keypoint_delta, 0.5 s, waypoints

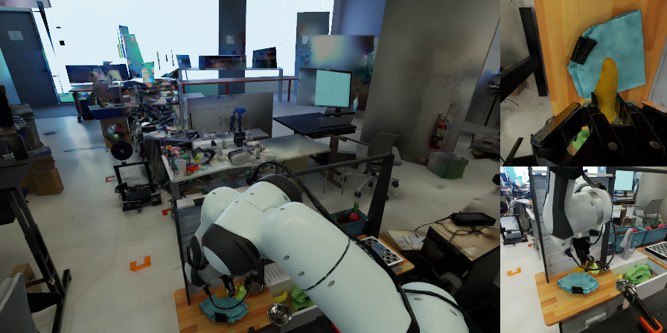R -78 889 729, 15 99 4, -38 2 92, 25. Camera 997, 0 43 90, 100 0 0

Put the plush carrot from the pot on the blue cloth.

R481563493493500518521499475
